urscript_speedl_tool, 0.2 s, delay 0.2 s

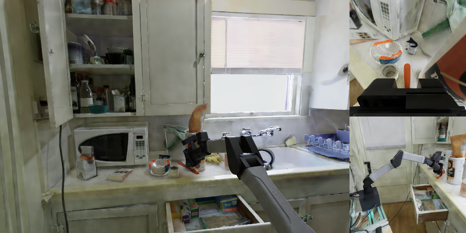R 74 393 936, -56 51 65, 69 -15 71, 12. Camera 449, 0 11 99, 100 1 0

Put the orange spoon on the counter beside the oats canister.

speedl(in_tool([-0.026, -0.005, 0.024, 0.00, 0.00, 0.00]), a=5)
rq_move(255)
